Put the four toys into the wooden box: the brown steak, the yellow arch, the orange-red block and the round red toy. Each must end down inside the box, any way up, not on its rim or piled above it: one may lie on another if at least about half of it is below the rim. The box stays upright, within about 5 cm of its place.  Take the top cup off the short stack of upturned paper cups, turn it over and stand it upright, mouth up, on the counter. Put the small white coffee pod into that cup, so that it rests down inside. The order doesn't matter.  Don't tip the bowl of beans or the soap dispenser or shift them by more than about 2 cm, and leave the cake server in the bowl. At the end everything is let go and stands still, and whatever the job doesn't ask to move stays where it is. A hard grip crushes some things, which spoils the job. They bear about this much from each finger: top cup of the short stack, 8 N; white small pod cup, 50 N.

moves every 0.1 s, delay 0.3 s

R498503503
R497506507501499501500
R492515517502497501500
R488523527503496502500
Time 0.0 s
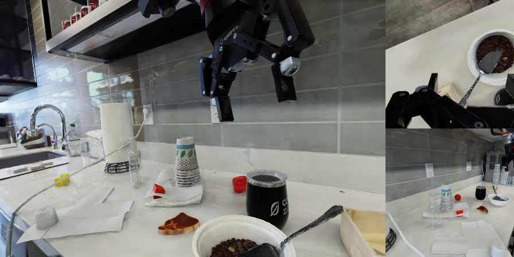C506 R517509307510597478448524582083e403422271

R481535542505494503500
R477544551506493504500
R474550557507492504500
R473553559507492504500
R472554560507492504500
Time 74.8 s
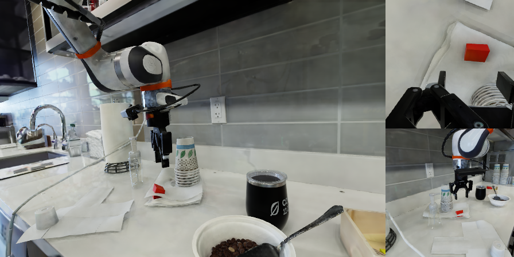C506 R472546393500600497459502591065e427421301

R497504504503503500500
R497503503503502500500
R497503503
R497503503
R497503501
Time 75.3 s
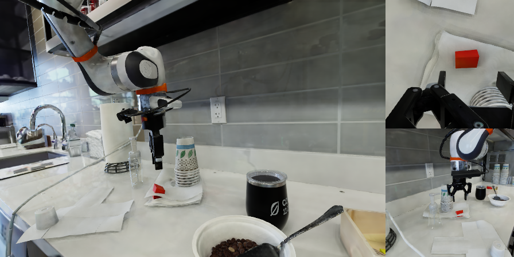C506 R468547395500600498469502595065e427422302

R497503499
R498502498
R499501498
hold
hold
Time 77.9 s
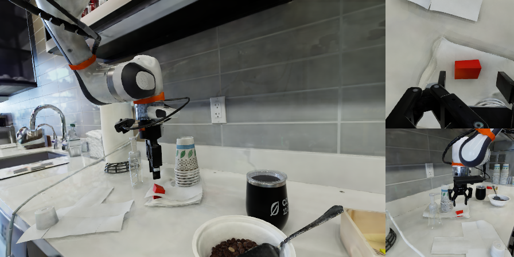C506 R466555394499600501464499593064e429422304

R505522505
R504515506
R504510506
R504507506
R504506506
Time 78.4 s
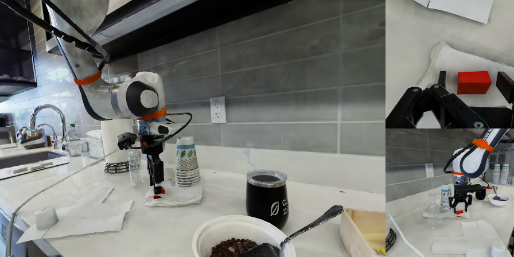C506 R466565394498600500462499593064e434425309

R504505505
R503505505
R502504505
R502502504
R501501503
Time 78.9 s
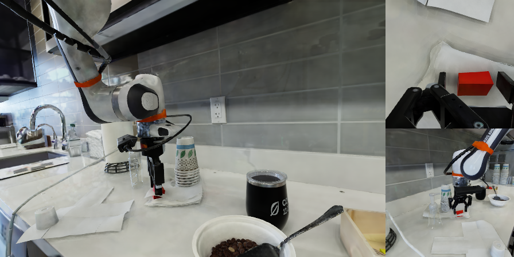C506 R466567394499600500462500593064e435425310

hold
hold
hold
hold
hold
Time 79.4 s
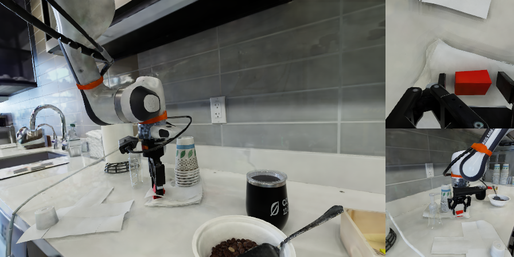C506 R467568396500600500463500593064e437426312

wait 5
R500499499500500500460
R500499499500500500460
R500499499500500500460
R500499499500500500460
R500499499500500500460
R500499499500500500466
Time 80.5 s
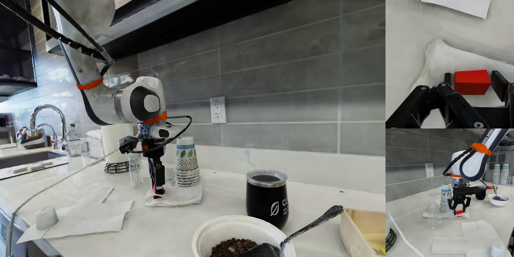C506 R467568396500600500463500593047e437426312

R500499499500500500466
R500499499500500500466
hold
hold
hold
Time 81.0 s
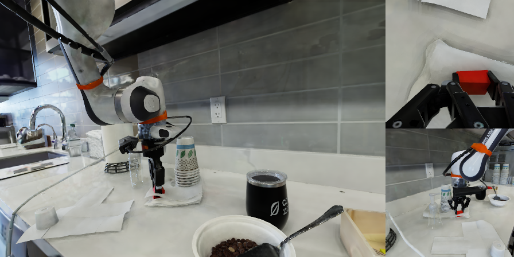C506 R467568396500600500463500593034e437426312

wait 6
R500496499
R500492499
R500482499
R499473499
R502468496500496501490
R505466495500493501490
R516468487500484501490
R527470480500476501490
R539470471500468502490
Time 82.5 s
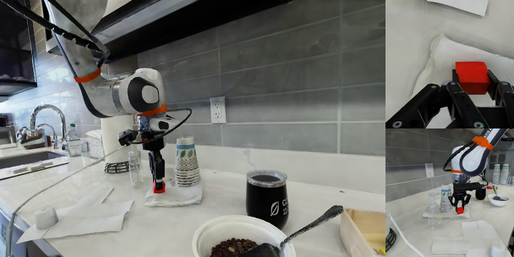C506 R468561395501600500462500593034e433424308

R545470466500463502490
R548469464500459502490
R547467464500458502490
R547467466500457502490
R548467468500458502490
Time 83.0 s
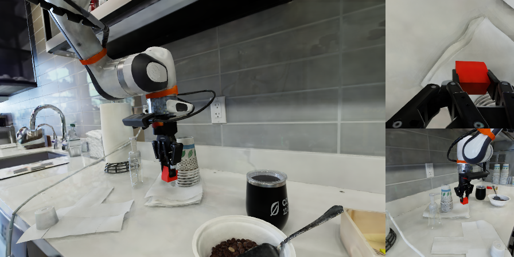C506 R480550386501600500434501575034e428421300

R550469470501458502490
R552471471501459502490
R555473471500459502490
R556474471500460502490
R559476471500460501490
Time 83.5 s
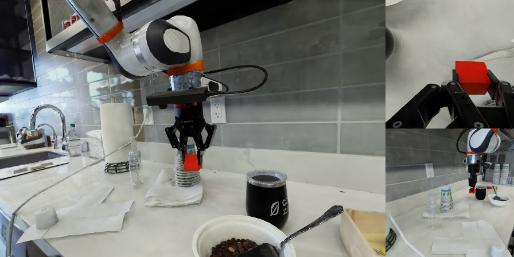C506 R499538372501600500405501531034e426420293

R561477471500461501490
R563481471499461501490
R565484472498462501490
R568493471498462501490
R570500470498463500490
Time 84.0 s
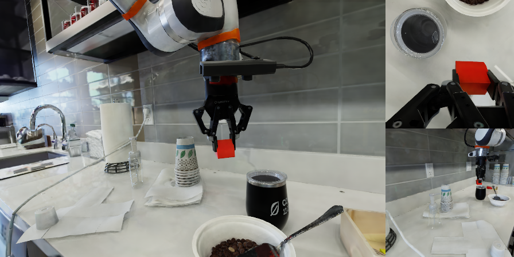C506 R516529360501600501401501487034e427420290

R570510468497464500490
R570517467497465501490
R568526467497467501490
R567532468497468501490
R563538470498471501490
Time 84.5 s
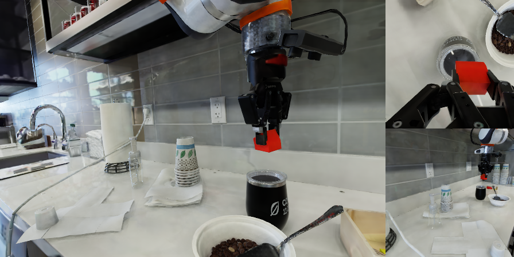C506 R538524345501600502419502441034e436421292

R561542473499474500490
R556542478500478499490
R550541482500481499490
R542536488501485499490
R537531492501488499490
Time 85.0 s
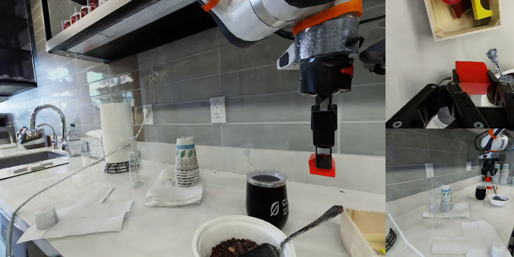C506 R557533331499600499445499417034e450426296

R530524497502491499490
R525519499502493499490
R520514502502496499490
R517511504502497499490
R515509505502498499490
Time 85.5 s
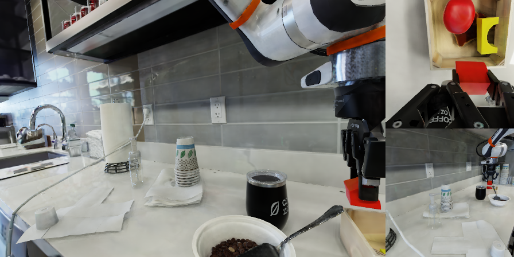C506 R566543325499600498458498409034e460431298

R514508505502498499490
R513509505
R513509505
R511509505
R508507503
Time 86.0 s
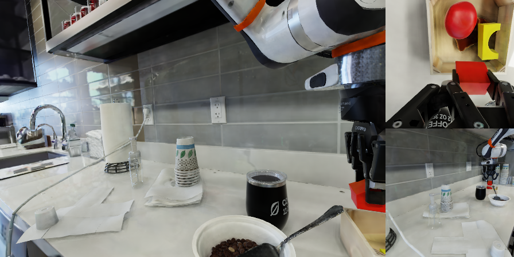C506 R568544325499600498461498408034e461432298

R505504502
R502501502
R499498502
R498497502
R497497501
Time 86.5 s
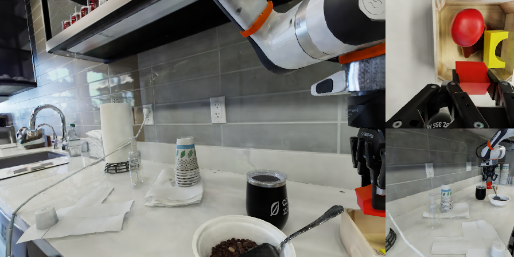C506 R571546325500600499462499408034e464434299

R497498500
R497498499
R497498498
R497498498
R497498499
R497499499
R496499499
R496500499
R496500499
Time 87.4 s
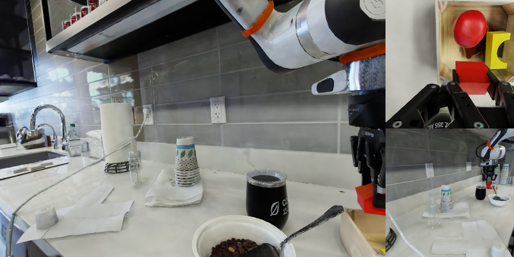C506 R572546326500600500462500408034e464434299

R497501500
R498501500
R498500500
hold
hold
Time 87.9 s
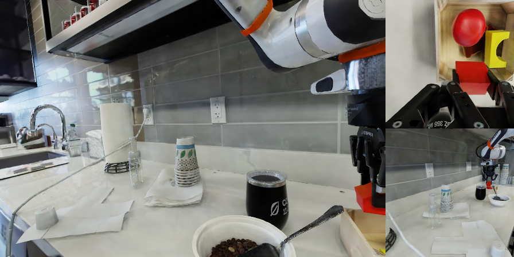C506 R571546326500600500462500408034e464434299

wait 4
R501504501
R501508503
R501519503
R502529503
R505537503
R507541503
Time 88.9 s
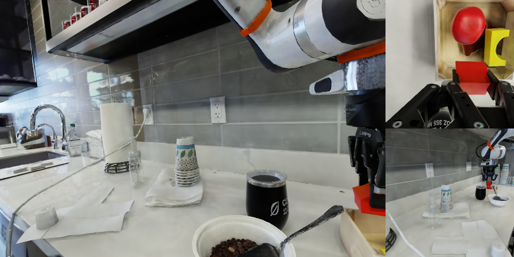C506 R570546326499600500462499408034e464434299

R508538503
R508533503
R508526503
R507521503
R507514503
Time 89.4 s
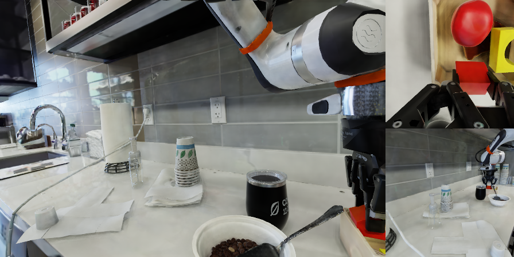C506 R569556326499600499462499407034e467436300

R507510503
R507507503
R507506503
R507506503
R506506503
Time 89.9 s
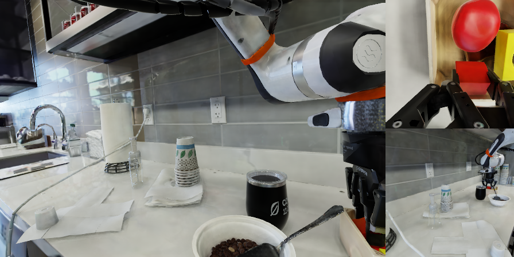C506 R569561326499600499462498408034e469438301

R505505502
R504503501
R503501501
R503499501
R503498501
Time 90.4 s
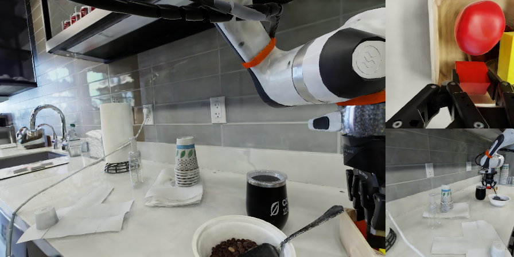C506 R570563326500600500462499408034e470438301

R501498500
R500499500
hold
hold
hold
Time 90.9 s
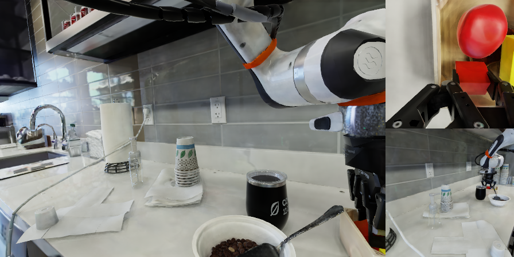C506 R571563327500600500462500408034e470439301

R499500499500500501514
R499500500500500501513
R499500499500500501513
R499500499500500501507
hold
hold
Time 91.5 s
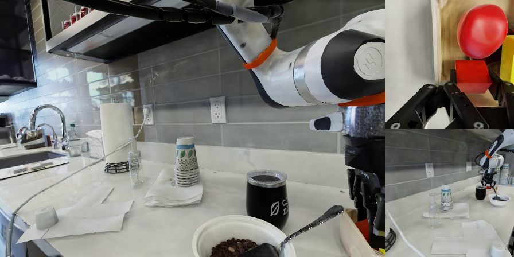C506 R571563327500600500462500408043e470439301

hold
hold
hold
hold
hold
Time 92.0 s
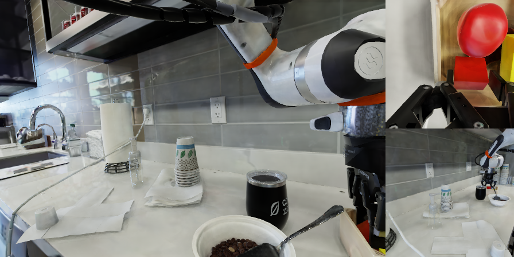C506 R571563327500600500461500408046e470439301

R500495499
R500490500
R499478501
R497467502501500501500
R488459515504500508500
R480455527507500515500
R472451543510499522526
R469451553512498527526
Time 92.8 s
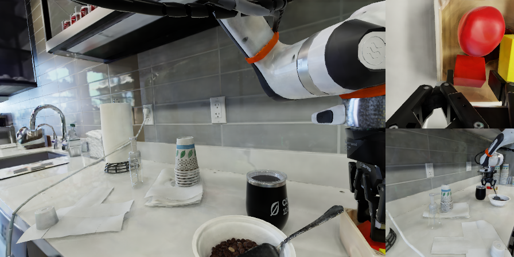C506 R571559327498600500461499408046e470439301

R468453558514498530523
R471457560514498532514
R472466561515498534505
R472472562515499536500
R469484563515500539500
